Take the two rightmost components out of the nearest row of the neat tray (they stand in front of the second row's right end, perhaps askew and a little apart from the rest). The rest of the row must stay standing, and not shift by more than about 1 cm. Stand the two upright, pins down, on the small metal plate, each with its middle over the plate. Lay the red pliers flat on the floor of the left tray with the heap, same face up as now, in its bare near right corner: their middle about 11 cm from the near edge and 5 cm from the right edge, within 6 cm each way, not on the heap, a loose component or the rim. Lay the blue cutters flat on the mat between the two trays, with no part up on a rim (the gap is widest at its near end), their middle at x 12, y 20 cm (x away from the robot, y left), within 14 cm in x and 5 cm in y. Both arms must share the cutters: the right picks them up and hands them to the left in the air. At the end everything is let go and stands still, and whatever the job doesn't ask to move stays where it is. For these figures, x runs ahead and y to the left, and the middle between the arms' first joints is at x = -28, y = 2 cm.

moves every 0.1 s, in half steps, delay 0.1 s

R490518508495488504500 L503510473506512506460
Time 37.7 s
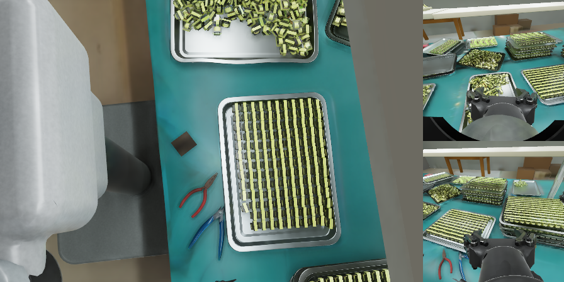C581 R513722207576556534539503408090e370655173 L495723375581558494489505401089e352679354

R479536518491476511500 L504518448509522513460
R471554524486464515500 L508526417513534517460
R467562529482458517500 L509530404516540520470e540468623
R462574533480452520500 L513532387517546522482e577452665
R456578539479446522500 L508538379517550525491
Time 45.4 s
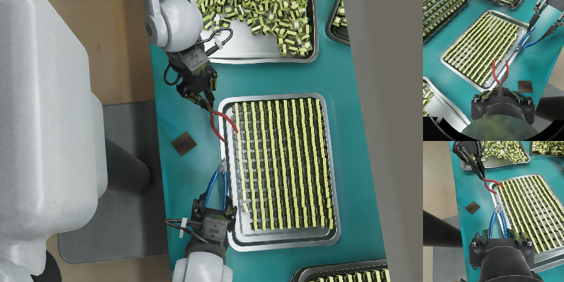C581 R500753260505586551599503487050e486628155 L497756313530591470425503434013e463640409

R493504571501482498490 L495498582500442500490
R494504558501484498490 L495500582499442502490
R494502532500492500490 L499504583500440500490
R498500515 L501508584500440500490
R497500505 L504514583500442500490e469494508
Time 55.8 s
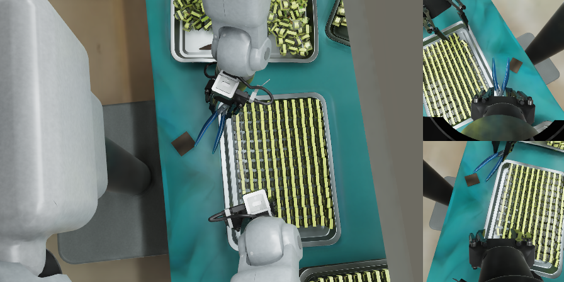C581 R519758252491597523594501533071e507615180 L503756308491596475410502543032e498608368

R498530496 L523496550501554498490
R497512498 L521498549501554498490e496500510
L519500548501554498490e496510517
L521502542500554500490
L516504541500554500490
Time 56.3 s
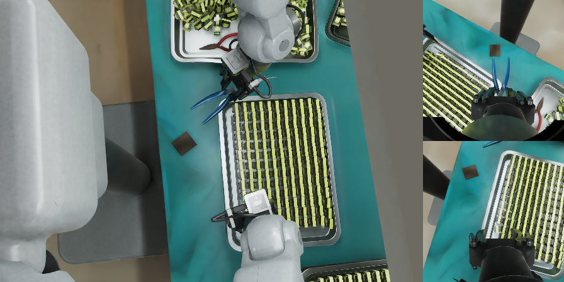C581 R519762251491597521594501534071e510617183 L508755319480596483444503583032e498606368

L516510546501552498490e500514512
L510516544500544500490e498524522
L508520536500536500490
L505530529500526500490
L497538527500518500490
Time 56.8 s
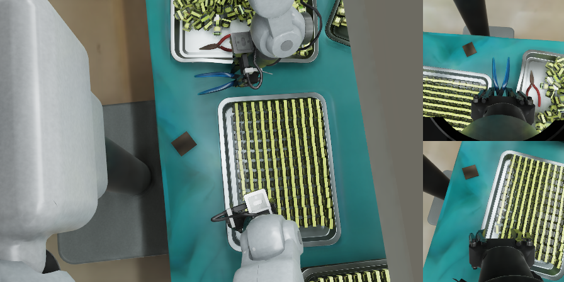C581 R519763251491597521594501535071e510617183 L511759329476597493482503598032e498609369

L494526517500508500490e499526516
L496508507e498514515
hold
hold
hold
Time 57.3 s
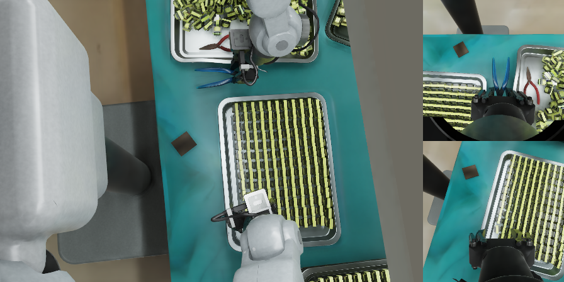C581 R519763251491597521594501535071e510617183 L510763332475597494488503599032e499613371

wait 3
R500510500500498500460 L501520498
R498518499500496500460 L501540498
R497522498499496502460 L498544499
R497520498499498502470 L501536498500498500490
R497518498500500500481 L503528499e503534507
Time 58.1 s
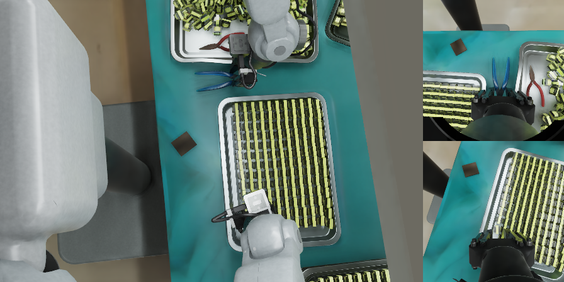C581 R520766251491597520593501537026e511619185 L510769332475597494488503599032e500618370

R497516501500500500491 L501526498e501532510
R496512500 L501520498
R500510500 L500516500
R499504502 L502508501
hold
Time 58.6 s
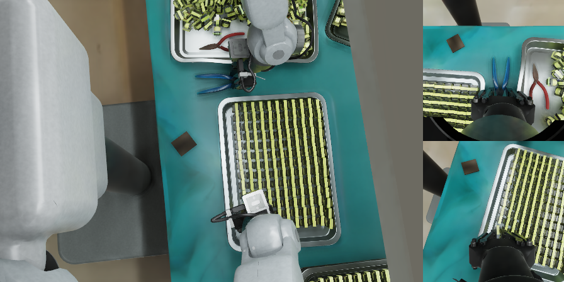C581 R519769251490597520593502537012e512621186 L510774332475597494487503599032e501624371

hold
hold
R500502500500500500494 L501500498500500500521
R500502500500500500494 L501500498500500500521
L500500500500500500518
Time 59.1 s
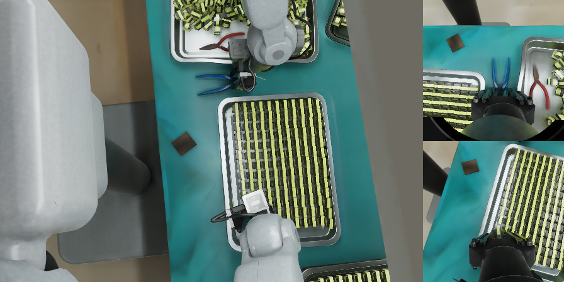C581 R519769251490597520593502537009e512621186 L510774332475597494487503599040e501624371

L500500500500500500505
hold
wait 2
R497472501
R494444498
R478424517 L506476502
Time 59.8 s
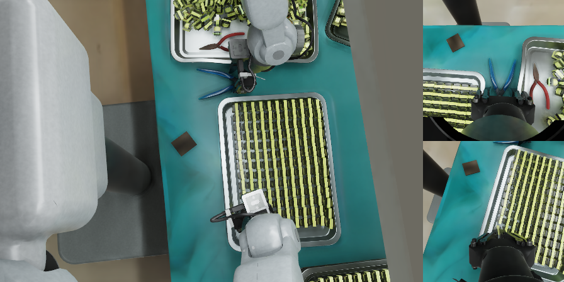C581 R519766251490598520593502537007e512619185 L510774332475597494487503599051e501623371

R462420530 L513454501
R430448565 L518430509
R414478587 L515420514
R391496597 L507424523
R388498597502494504500e546522591 L500434531e463454536
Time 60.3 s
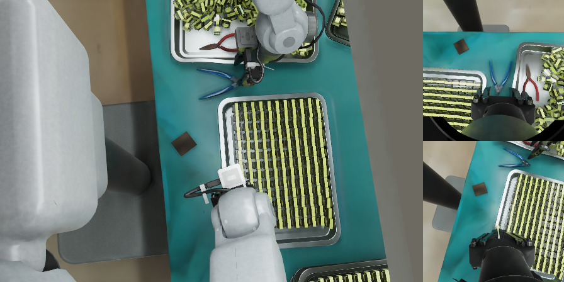C581 R506754263492598520594501535007e512615188 L513761334475597494487503599051e497614373

R391498597502494504500e545520607 L490450534e466466535
R396498588499492502500 L492460528
R408500577501494503500 L492478516
R419504567e523524598 L496494510
R446522544e516510593 L498500503
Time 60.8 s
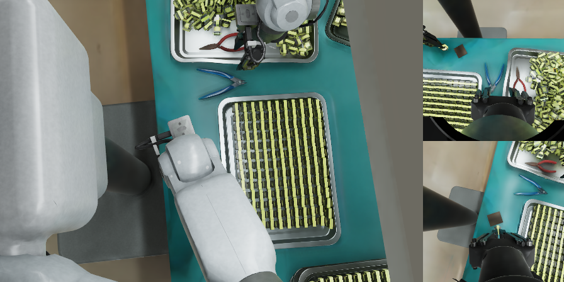C581 R483754284491597521593501536007e521623209 L512751339475597494487503599051e491606379

R466536523 L498500503
R485540505 L498500503
R490538501e503506547 L498500503
R497532498e502496546
R502526494
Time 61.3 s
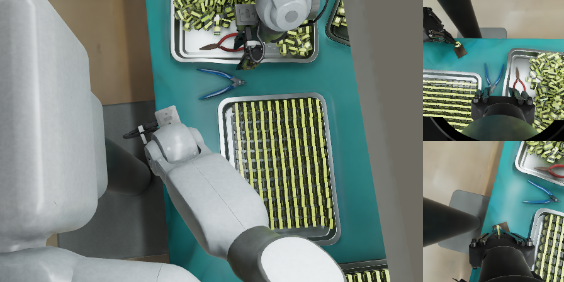C581 R477762290489597521593502537007e523627223 L512751339475597494487503599051e491606379

R502520497
R499516497 Le504494490
R498510499 Le505494489
hold
hold
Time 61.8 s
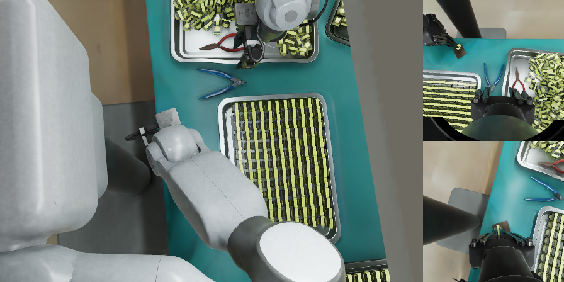C581 R477766289490597521593502537007e524629227 L512751340475597494487503599051e491605379

hold
hold
R501496498500500500517
R501494498500500500517
R502470497500500500513
R503448495
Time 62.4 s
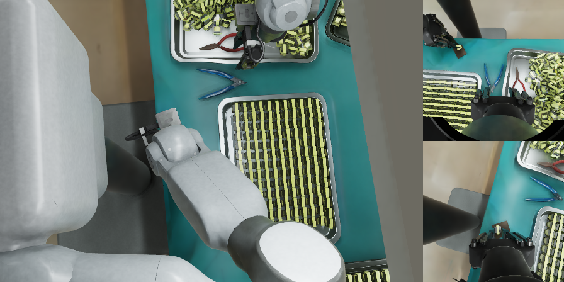C581 R477765289490597521593502538022e523627226 L512751340475597494487503599051e491605378

R532448480500506500500e490432467
R558460461500512500500e485428453
R586478439499518497500
R597490429499522497500
R602498422498524499500
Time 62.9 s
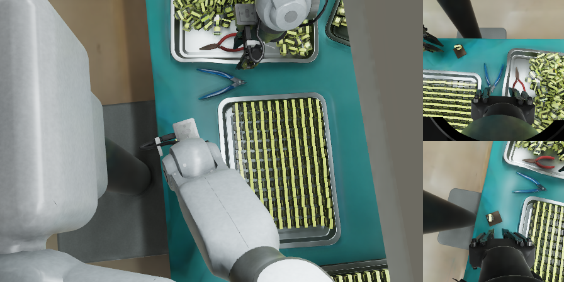C581 R488757281491597521595502530023e520614216 L512751340475597494487503599051e491605378

R605498425499524497500e474458436
R601498427499522497500e475462446
R597498426498520499500
R584508439500518500500
R572516451499516497500
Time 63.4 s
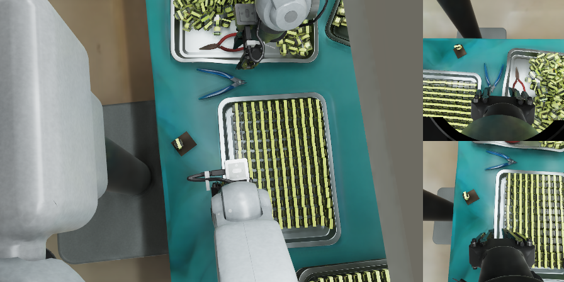C581 R510757263495597522599502513023e515607201 L512751340475597494487503599051e491605378

R539528468498510499500
R514538485
R499528494
R498512496
hold
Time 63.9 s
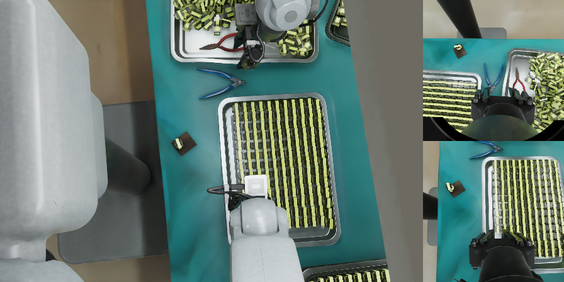C581 R517763258497598522600502507023e516610199 L512751340475597494487503599051e491605378

hold
hold
R502508501500502500489
R502518501500504500489
R499520502502502501492
R498518503
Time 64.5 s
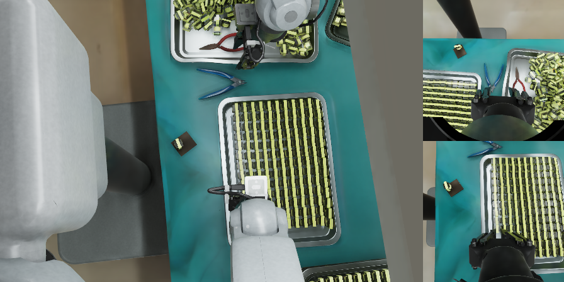C581 R518765258497597522600502506014e516612199 L512751340475597494487503599051e491605378

R499514502
R499514502
R499512502
R499510502
R501504503
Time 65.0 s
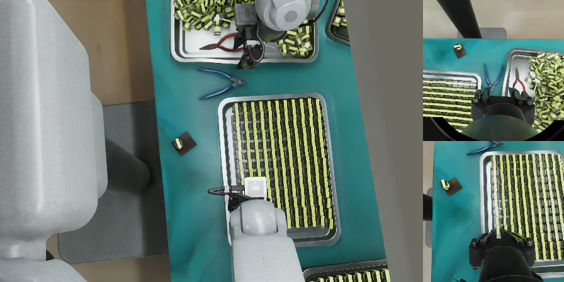C581 R518768258497597522600502506013e517615199 L512751340475597494487503599051e491605378

hold
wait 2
R498502499500500500494
R498502499500500500494
hold
hold
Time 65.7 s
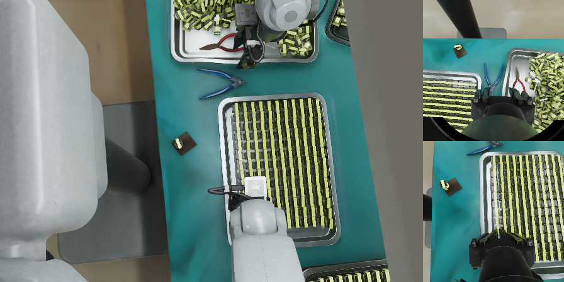C581 R518769258497597523600502506007e517615199 L512751340475597494487503599051e491605378

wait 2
R496470500
R492440497
R477422521501496498500
R461422539501490498500
R429450574501480498500
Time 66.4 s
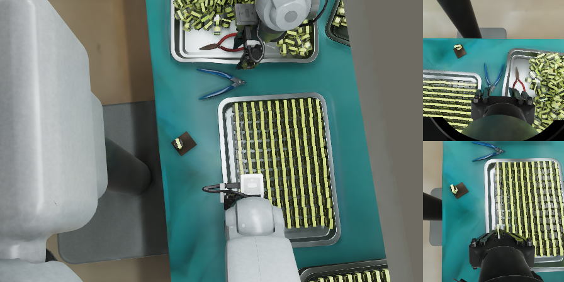C581 R514759259496597522600502508007e515608199 L512751340475597494487503599051e491605378

R414480594501474498500
R395496601502470501500
R397498598502470501500
R409500587501472503500
R421502575499476502500
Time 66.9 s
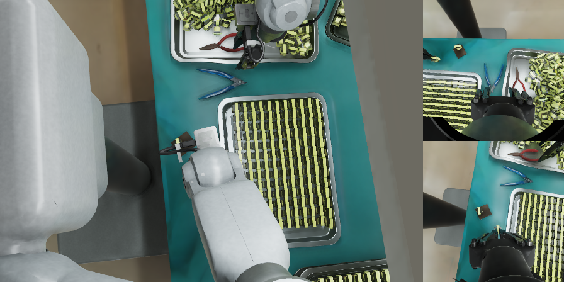C581 R494755280492597521596502528007e519609215 L512751340475597494487503599051e491605378

R448518552500484500500
R465534537503490499500
R484540518
R491538506
R497532501e507540497
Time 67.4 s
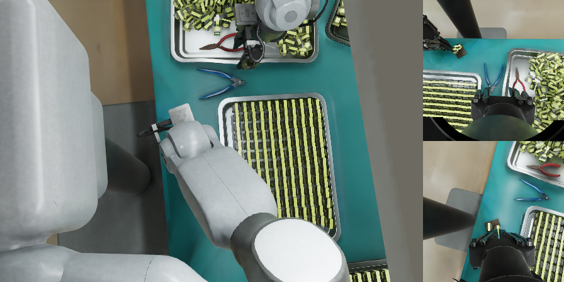C581 R484761290490597521593501537007e522618228 L512751340475597494487503599051e491605378

R500528500e507536493
R499520502
R502514504
R502508501
hold
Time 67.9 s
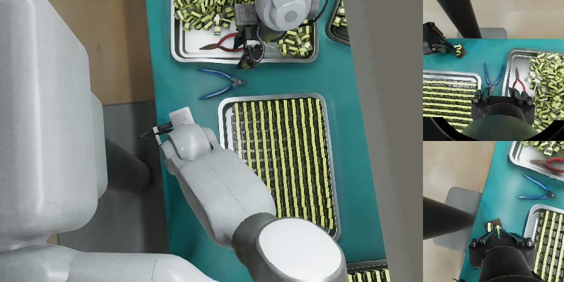C581 R484767290490597520593502537007e523624228 L512751340475597494487503599051e491605378

hold
hold
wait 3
R502496501500500500513
R502494501500500500513
R500468500500500500510
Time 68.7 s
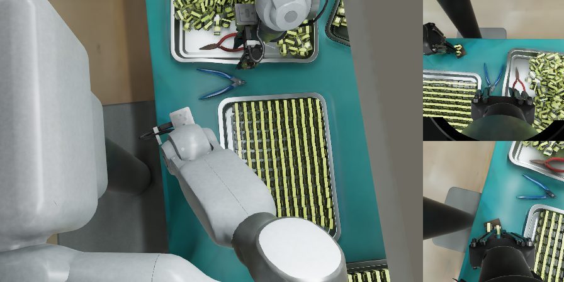C581 R484767290490597521593501537013e523623227 L512751340475597494487503599051e491605378

R497444501
R504428493
R511424483
R514434478
R515448481
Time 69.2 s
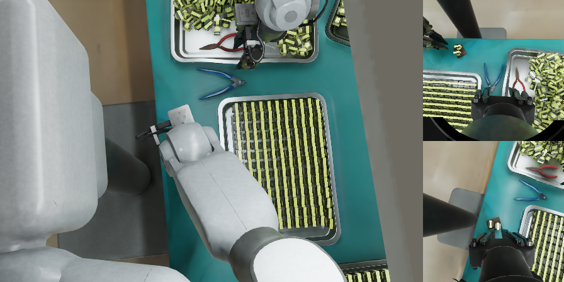C581 R484753287490597520593502538019e521613223 L512751340475597494487503599051e491605378

R508472488
R505488496e493480503
Re496488510
hold
hold
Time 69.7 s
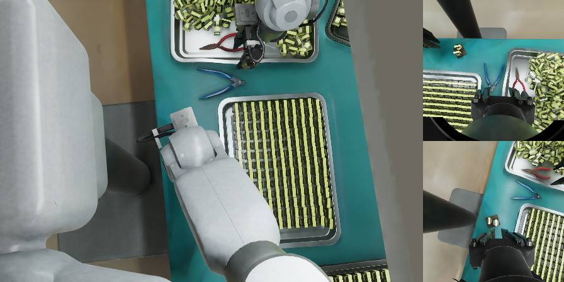C581 R486748286491597521593501537019e519606219 L512751340475597494487503599051e491605378

R496500500
hold
hold
hold
hold
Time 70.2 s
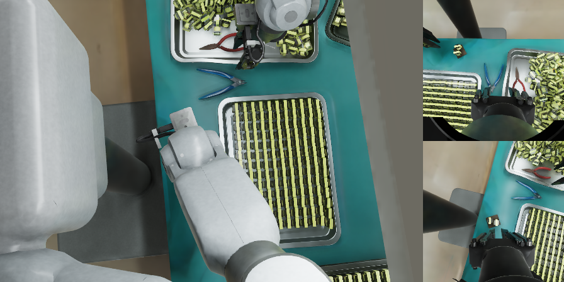C581 R486748285490597521593501537019e519606219 L512751340475597494487503599051e491605378

hold
hold
hold
hold
hold
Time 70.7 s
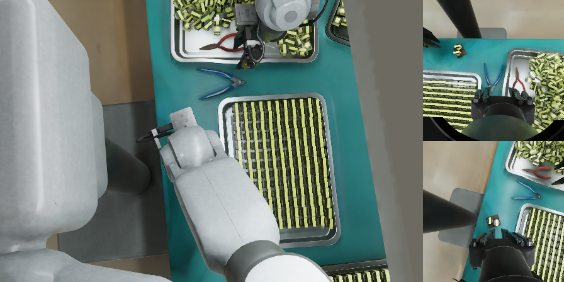C581 R486748285490597521593501537019e519606219 L512751340475597494487503599051e491605378

hold
hold
hold
hold
hold
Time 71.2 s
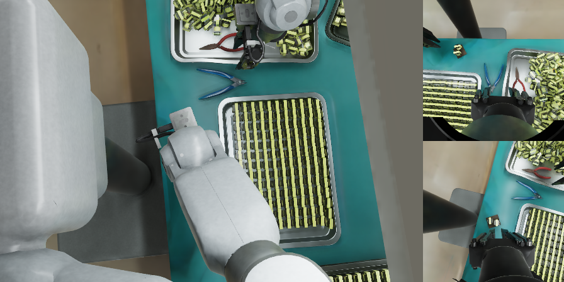C581 R486748286490597521593501537019e519606219 L512751340475597494487503599051e491605378

done
